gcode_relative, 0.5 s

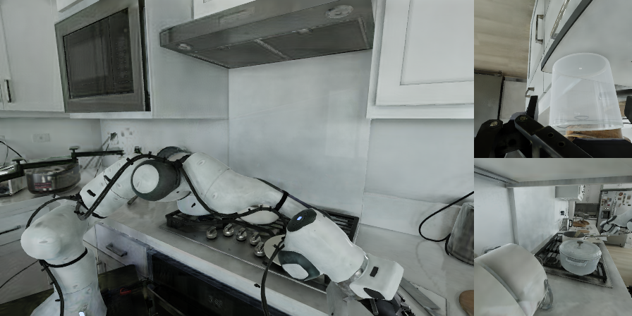R 588 -691 43, 46 -58 -67, 78 63 0, 87. Camera 69 -796 477, 54 83 -17, 84 -55 0

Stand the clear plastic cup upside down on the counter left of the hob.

G91 G1 X1.0 Y-0.1 Z-0.6 A0.0 B-0.2 C0.0 S87.0
